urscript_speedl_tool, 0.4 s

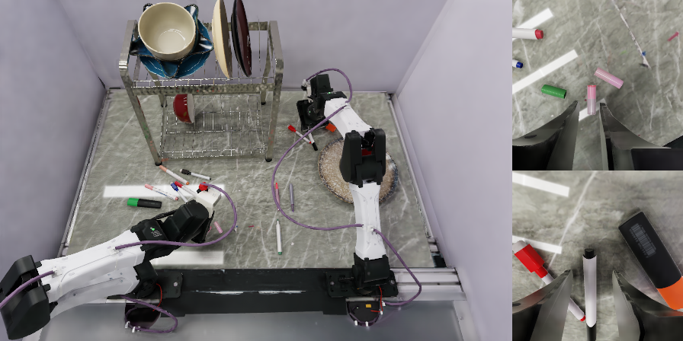R 218 938 738, -13 87 48, 97 0 26, 45. L -130 891 331, 34 71 61, 88 0 -48, 23. Camera 956, 2 87 50, 100 -2 0

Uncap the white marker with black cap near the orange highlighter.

speedl(in_tool([0.002, 0.000, -0.002, 0.00, 0.01, 0.00]), a=5) # right
rq_move(124) # right
speedl(in_tool([0.000, 0.000, 0.000, 0.00, 0.00, 0.00]), a=5) # left
rq_move(188) # left
